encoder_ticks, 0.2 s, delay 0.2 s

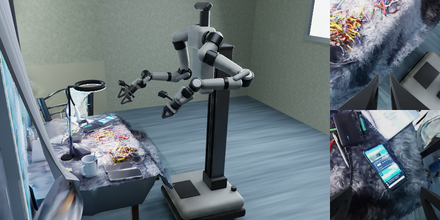R joints 20 14 -2 -122 -5 51 0, 526 -237 150, 73 -11 -67, 3 -98 20, 89. L joints 48 56 41 -142 22 38 -49, 378 277 199, 46 -46 -76, -71 -71 0, 15. Torso joints 720. Base. Camera 887 1840 835, -29 -89 -34, -95 31 0
2277,2206,2029,665,1991,2632,2048,89,2594,2691,2517,430,2299,2479,1493,15,720,0,0,2048

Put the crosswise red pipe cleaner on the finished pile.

2276,2207,2029,665,1991,2632,2048,89,2594,2691,2517,430,2299,2479,1493,15,720,18,-7,2048
